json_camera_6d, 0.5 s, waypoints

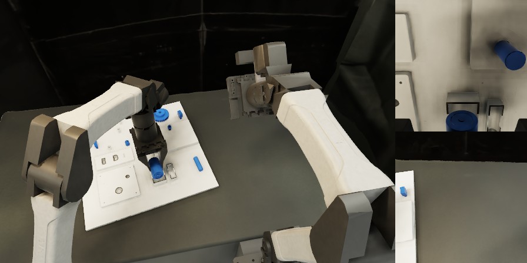R 133 -49 706, -13 -9 99, 98 -14 12, 74. L -122 100 763, 1 67 74, 94 -26 22, 29. Camera 716, 0 -64 -77
{"right": {"position": [0.133, -0.049, 0.706], "rotation": [-0.125, -0.987, -0.101, 0.984, -0.136, 0.118], "gripper": 0.074}, "left": {"position": [-0.122, 0.100, 0.763], "rotation": [-0.340, -0.695, 0.634, 0.940, -0.260, 0.220], "gripper": 0.029}}

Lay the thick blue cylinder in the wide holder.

{"right": {"position": [0.133, -0.048, 0.706], "rotation": [-0.125, -0.987, -0.101, 0.984, -0.136, 0.118], "gripper": 0.074}, "left": {"position": [-0.122, 0.104, 0.773], "rotation": [-0.348, -0.673, 0.653, 0.937, -0.268, 0.223], "gripper": 0.000}}
